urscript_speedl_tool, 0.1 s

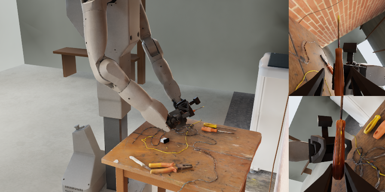R 227 754 1732, 48 13 87, 45 81 -37, 19. L 263 741 1754, 18 -15 -97, -50 -86 4, 42. Base. Camera 886, 0 34 94, 100 0 0

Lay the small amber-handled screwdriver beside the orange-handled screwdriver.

speedl(in_tool([-0.003, 0.003, -0.002, 0.00, 0.00, 0.00]), a=5) # right
rq_move(255) # right
speedl(in_tool([-0.003, 0.030, 0.109, -0.08, 0.01, -0.01]), a=5) # left
rq_move(142) # left
set_base([0.000, 0.000, 0.00])
